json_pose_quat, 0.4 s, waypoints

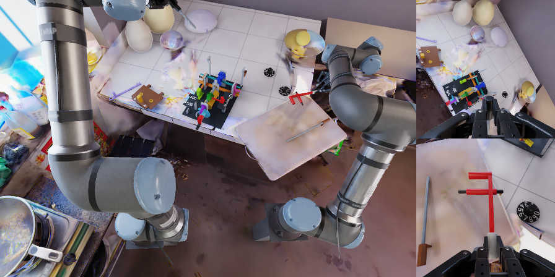R 634 -573 118, -9 49 -87, 98 18 0, 17. L 555 105 670, 53 -17 -83, 49 -74 46, 13. Camera -122 18 1068, 47 0 -89, -4 -100 -2
{"right": {"position": [0.634, -0.573, 0.118], "rotation": [0.197, -0.620, -0.741, -0.167], "gripper": 0.017}, "left": {"position": [0.555, 0.105, 0.670], "rotation": [0.174, 0.905, 0.312, 0.230], "gripper": 0.013}}

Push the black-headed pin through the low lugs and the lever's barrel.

{"right": {"gripper": 0.000}, "left": {"position": [0.492, 0.096, 0.716], "rotation": [0.193, 0.898, 0.296, 0.261], "gripper": 0.000}}
